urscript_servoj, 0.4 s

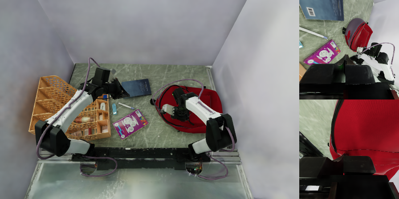R joints 20 83 52 -59 -3 -61, 208 -253 68, -1 5 -100, 99 -16 -2, 1. L joints -23 78 68 -36 22 -49, 293 88 225, 45 -61 -66, 11 -69 71, 0. Camera -185 -18 960, 52 -2 -85, 0 -100 3
servoj([0.3441, 1.4453, 0.9084, -1.0212, -0.0536, -1.0688]) # right
rq_move(251) # right
servoj([-0.4030, 1.3629, 1.1810, -0.6206, 0.3909, -0.8561]) # left
rq_move(255) # left

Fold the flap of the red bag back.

servoj([0.3461, 1.4472, 0.9110, -1.0258, -0.0334, -1.0598]) # right
rq_move(255) # right
